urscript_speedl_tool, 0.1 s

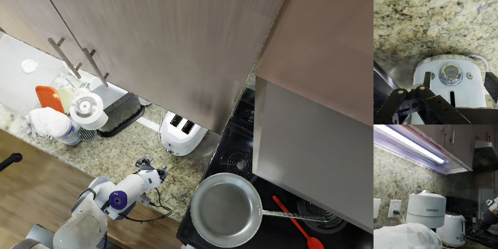R -124 1343 208, 33 81 49, -83 -1 56, 71. Camera 1462, 0 96 28, 100 0 0

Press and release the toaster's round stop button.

speedl(in_tool([-0.002, -0.001, 0.006, 0.00, 0.00, 0.00]), a=5)
rq_move(1)
